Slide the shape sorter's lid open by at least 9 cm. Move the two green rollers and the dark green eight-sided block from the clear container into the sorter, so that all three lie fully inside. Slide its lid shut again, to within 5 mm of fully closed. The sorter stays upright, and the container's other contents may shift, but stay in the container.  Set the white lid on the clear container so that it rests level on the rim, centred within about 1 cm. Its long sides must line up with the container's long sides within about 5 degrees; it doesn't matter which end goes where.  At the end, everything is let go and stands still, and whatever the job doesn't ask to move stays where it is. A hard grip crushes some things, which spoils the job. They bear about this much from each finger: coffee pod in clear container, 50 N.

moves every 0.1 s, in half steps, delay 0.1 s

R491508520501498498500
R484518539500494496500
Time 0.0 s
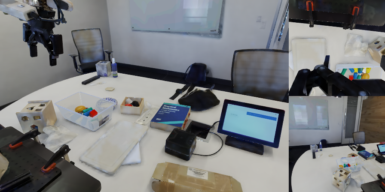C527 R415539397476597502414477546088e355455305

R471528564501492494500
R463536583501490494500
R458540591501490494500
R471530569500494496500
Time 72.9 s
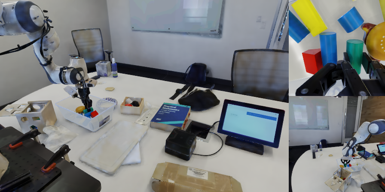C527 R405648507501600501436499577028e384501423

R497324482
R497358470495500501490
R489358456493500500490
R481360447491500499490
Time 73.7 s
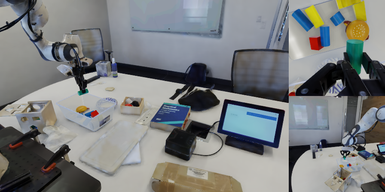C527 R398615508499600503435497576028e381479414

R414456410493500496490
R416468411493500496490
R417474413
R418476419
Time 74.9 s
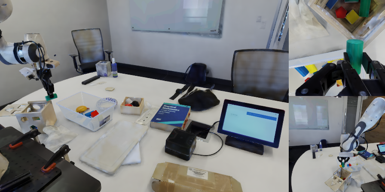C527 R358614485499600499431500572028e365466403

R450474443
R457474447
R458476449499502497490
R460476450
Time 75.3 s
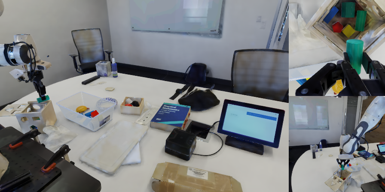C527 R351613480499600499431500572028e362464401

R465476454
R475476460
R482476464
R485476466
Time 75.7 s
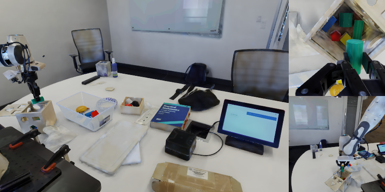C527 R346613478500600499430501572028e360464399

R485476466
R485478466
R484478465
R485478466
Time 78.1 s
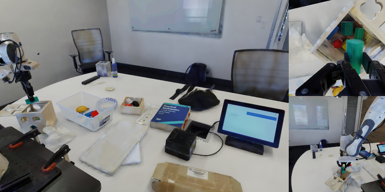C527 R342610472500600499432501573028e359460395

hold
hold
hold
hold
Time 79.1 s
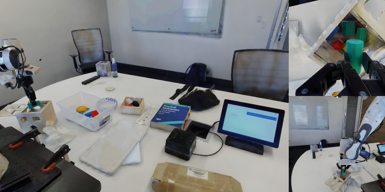C527 R343621472502600500431501573028e356466401

R493576508
R490564508
R490552506
R491546504
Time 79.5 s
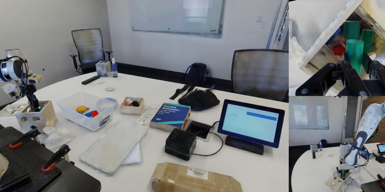C527 R344631473503600500431502572028e354473407

R492542502
R490542501500500507490
R490540501500500507490
R491542499500500507490
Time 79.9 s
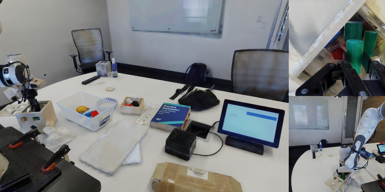C527 R343637473503600500430502572028e353478410

R493530500499502506490
R492518502499502506490
R492508502499502506490
R490502501499502506490
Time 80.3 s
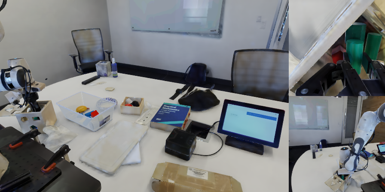C527 R344641473503600500430502572028e353481412

R491500499499502506490
R494500499
R497500498500500504514
R498500499501500503508
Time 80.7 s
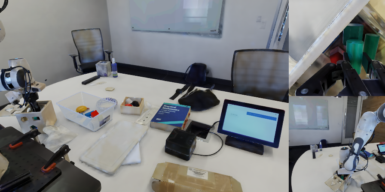C527 R343641473501600499431501572028e354481412

R498500499500500500508
hold
hold
hold
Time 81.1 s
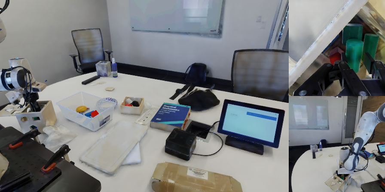C527 R342641473500600500431500572035e354481412

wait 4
R502480497
R504460498
R505436496
R507414492
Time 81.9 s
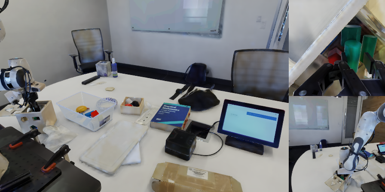C527 R341639474500600501430499572036e354479411

R508386486
R508366482
R499348478497502498465
R491340476497502498464
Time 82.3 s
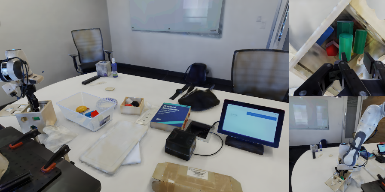C527 R341625476500600501430499571033e355471404

R463378471497502498468
R441418470497502498478
R440458472497502498488
R435492476
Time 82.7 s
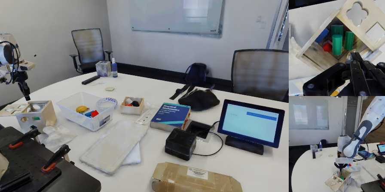C527 R332610474499600501430498571000e354462396

R432510481
R442514489
R454534496
R468546502
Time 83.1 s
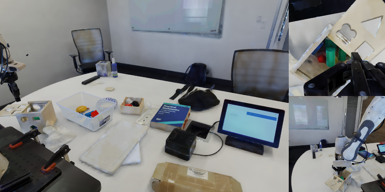C527 R322611471499600500430499571000e350463395

R482552508
R491552511
R495546513
R497536512
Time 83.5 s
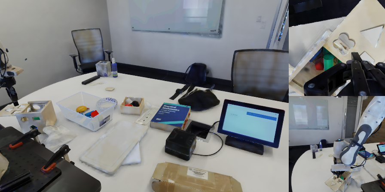C527 R320619470500600499430501571000e347467398

R497530512
R496524511
R497520510
R497520510
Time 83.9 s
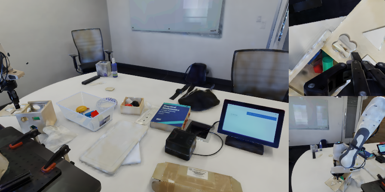C527 R320622471500600499430501571000e346470400

R497520510
R497520510
R498516508
R498514508
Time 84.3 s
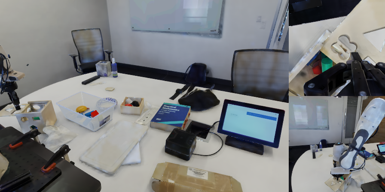C527 R320624471500600499430501571000e346471401

R499514506
R499514506
R499514506
R499514506
R499514506
R499514506
R518514506
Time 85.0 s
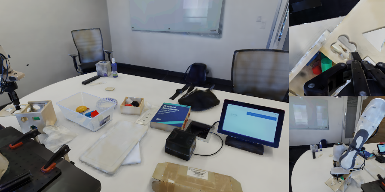C527 R320624471500600499430501571000e346471401

R538514506
R558516504
R575516503
R585516497
R590516493
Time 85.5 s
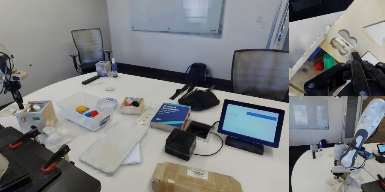C527 R326624473500600500432500573000e349470402

R589516490
R586516488
R584516487
R581516485
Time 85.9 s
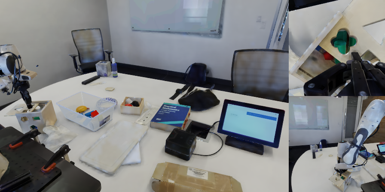C527 R338624474500600500432500573000e354469403

R563516484
R556516484
R550516483
R545516483
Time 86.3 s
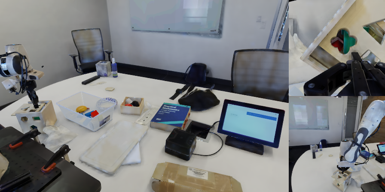C527 R346624474500600500432500573000e357468404

R541516482
R537516480
R535516481
R532516482
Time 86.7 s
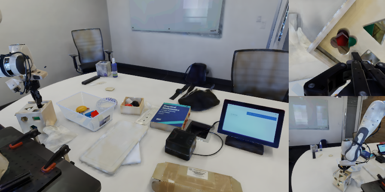C527 R350624474500600501432500573000e359468404

R530516481
R530516481
R528516480
R526516480
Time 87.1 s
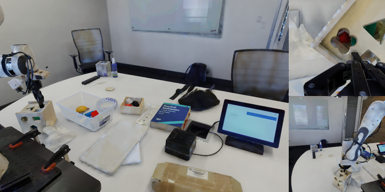C527 R352624474500600501432499573000e360468404

R524516479
R524516479
R524516479
R524516479
R524516479
R524516479
R524516479
R520492482
R515470486497494498500
R516434484497492498500
R519398483497490498500
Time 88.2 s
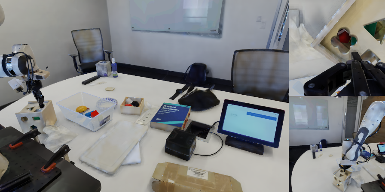C527 R352623475500600501431499573000e361467403

R542394464495488497500
R566406444494486494500
R582428425494486494500
R590452414492486493500
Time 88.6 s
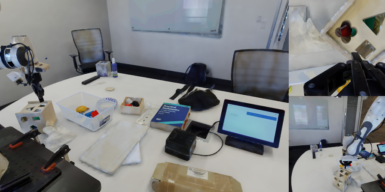C527 R357612472501600500428500570000e364461397

R592466411492486493500
R593472413492486493500
R568474433496488495500
R567474438498488496500
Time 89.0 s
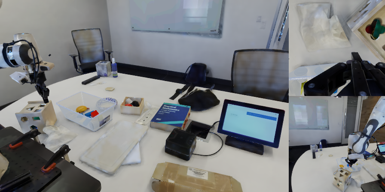C527 R369611462504600497426505567000e367456391

R570474437498488496500
R580476431499488495500
R566476444500490496500
R565478441500490496540
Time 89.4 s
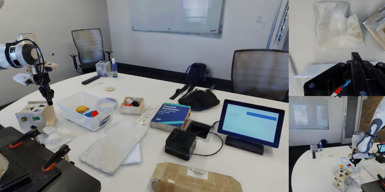C527 R378610455506600495424508564000e370454388

R566478439499488497540
R577480432499486497540
R562478446499490497540
R564480443499490497531
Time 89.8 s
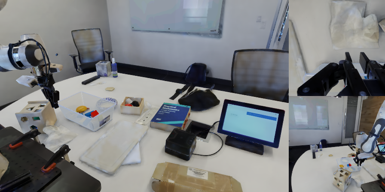C527 R388610448508599493422511561031e373452386

R565482441500488496522
R574484434500486496513
R558484446499490497500
R560484442499490497500
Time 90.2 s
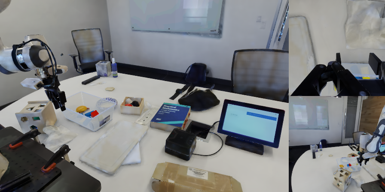C527 R397611441511599492420514558053e376451383

R562486442499488497500
R571488435499488497500
R555486447498490499500
R553486450498490499500
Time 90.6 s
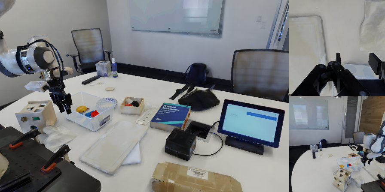C527 R406611434514599490418517555053e379450382

R547486456501490498500
R545488455501490498500
R542488457501490498500
R534488462500492500500
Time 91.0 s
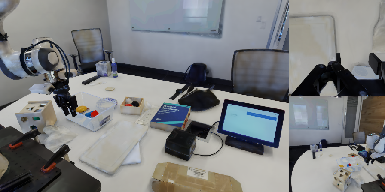C527 R413612428516598490417519553053e381450381

R524486472502492501500
R519486476502494501500
R517486480502494501500
R515486479502494501500
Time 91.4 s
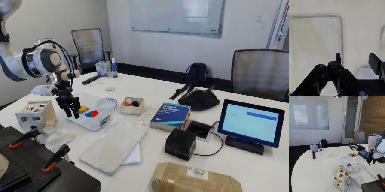C527 R417612426517598489417520551053e382450381

R518488478502494501500
R518488478502494501500
R518488478502494501500
R513488482502494501500
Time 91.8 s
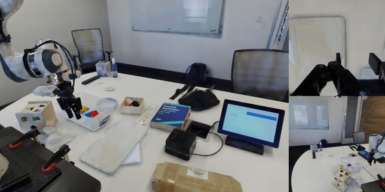C527 R419612424517598488416521551053e383450381

R506488485503494502500
R503488488503494502500
R502488489503496502500
R502488489
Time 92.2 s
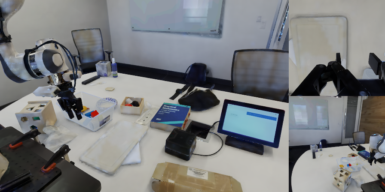C527 R420612423518598489416521550053e383450380

R503488490
R501488491
R500488493
R498492496
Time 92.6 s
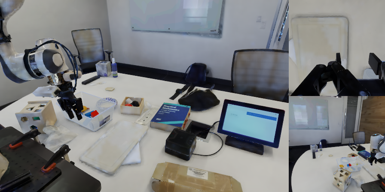C527 R420611422517598490415520549053e384449379

R498496499
hold
hold
hold
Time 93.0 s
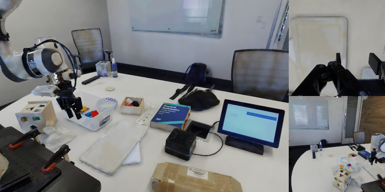C527 R420610422517598491415519549053e384449377

hold
hold
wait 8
R502500504
R501500505
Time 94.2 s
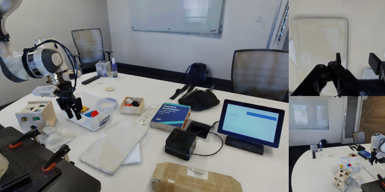C527 R420610422517598490415519549053e384449377

hold
hold
hold
hold
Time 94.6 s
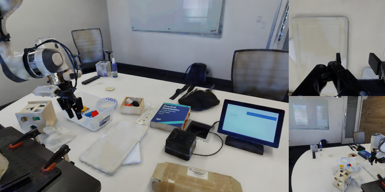C527 R420610422517598490415520549053e384450379

hold
R508516507
R520534514
R534556525
R548574533
R547574530
R551580532
